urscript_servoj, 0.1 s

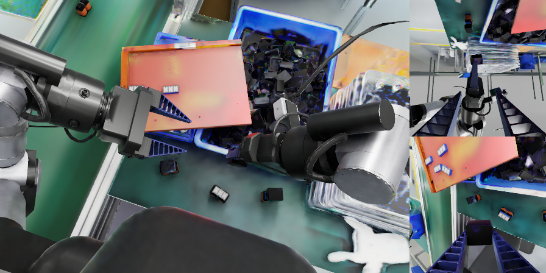R joints -77 -72 54 -124 -104 61 -26, 303 -35 262, 7 56 -83, 11 -83 -55, 41. L joints -28 44 17 -133 103 92 -70, 289 78 349, 14 -81 -57, 98 17 0, 57. Camera 143 -10 835, 30 10 -95, 30 -95 0
servoj([-1.3362, -1.2530, 0.9406, -2.1696, -1.8235, 1.0689, -0.4624]) # right
rq_move(153) # right
servoj([-0.4861, 0.7697, 0.2962, -2.3300, 1.7926, 1.6002, -1.2218]) # left
rq_move(114) # left

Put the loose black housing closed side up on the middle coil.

servoj([-1.3603, -1.1645, 0.9968, -2.1695, -1.7483, 1.1326, -0.3248]) # right
rq_move(183) # right
